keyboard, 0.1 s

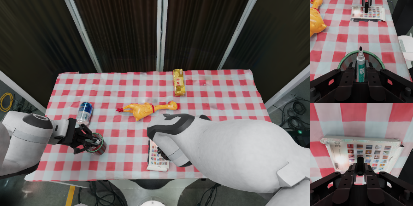R 27 815 209, -43 90 -1, 1 -1 -100, 14. L -268 770 230, 67 74 1, 1 0 -100, 15. Camera 867, 0 87 49, 100 0 0

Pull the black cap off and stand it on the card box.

R> r2 x14 L> x15
